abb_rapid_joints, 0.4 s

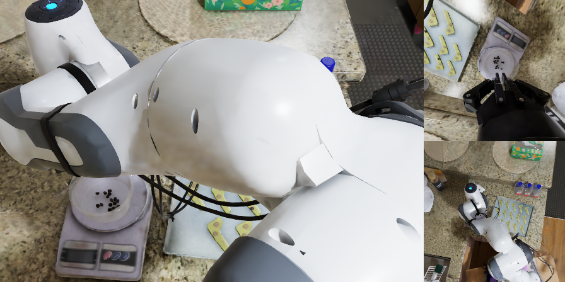R joints 12 15 5 -111 -1 127 18, 582 181 118, 0 0 -100, 0 100 0, 13. Camera 90 180 812, 55 -24 -80, -37 -93 2
MoveAbsJ [12.1,15.3,5.1,-111.0,-0.7,126.6,18.0], vmax, fine, tool0;
g_MoveTo 12.8;

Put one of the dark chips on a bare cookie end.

MoveAbsJ [10.7,10.7,6.7,-120.4,-0.9,139.6,3.9], vmax, fine, tool0;
g_MoveTo 12.9;
